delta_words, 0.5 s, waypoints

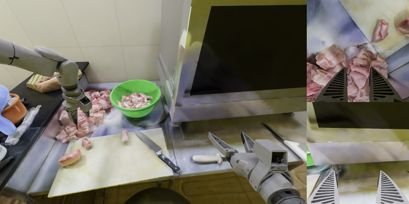R 292 430 284, 2 37 93, 100 -2 -1, 119. L -409 537 463, -21 98 6, -48 -5 -88, 67. Base. Camera 625, 0 66 75, 100 0 0

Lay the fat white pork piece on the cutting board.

R right 0 L left 3 down 2 near 2 tipaway 0 close 60
